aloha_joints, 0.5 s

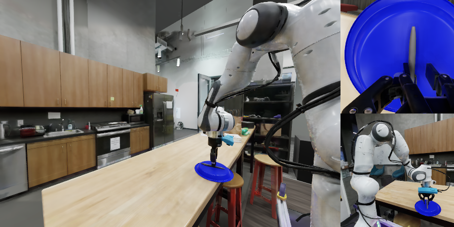R joints -16 11 -23 -142 11 153 -60, 357 -311 47, -2 1 -100, -17 98 1, 31. Camera 151 391 393, 61 -79 -6, -79 -62 2
[-0.286, 0.199, -0.407, -2.470, 0.199, 2.662, -1.040, 0.35]

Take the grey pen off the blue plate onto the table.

[-0.312, 0.231, -0.380, -2.452, 0.244, 2.685, -1.092, 0.35]
